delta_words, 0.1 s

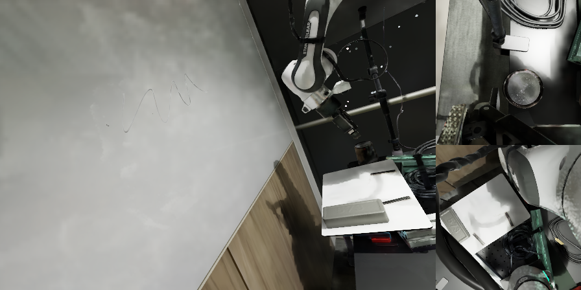R 410 311 753, 37 90 -21, -48 0 -87, 88. Camera 435, -8 18 98, 91 42 0

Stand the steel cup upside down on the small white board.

R right 1 down 5 away 9 ccw 1 tipright 1
